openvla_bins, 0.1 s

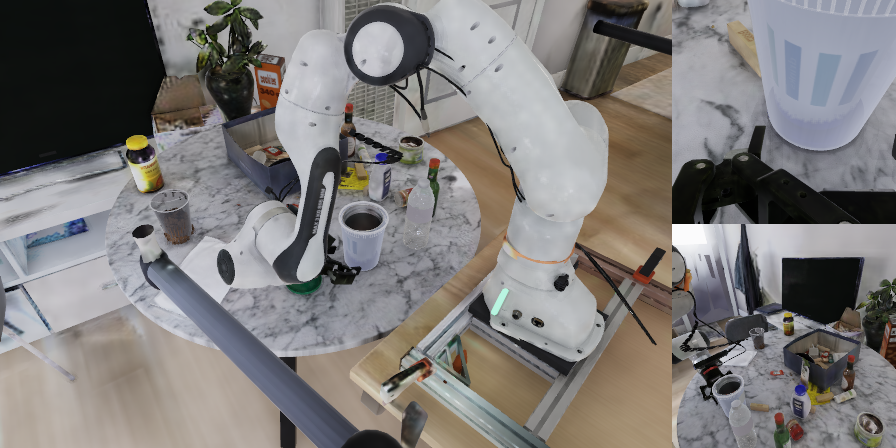R 26 87 1119, 68 1 74, 63 50 -59, 88. Camera 827, 0 -76 -65

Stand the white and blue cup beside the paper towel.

133 126 133 128 128 128 255
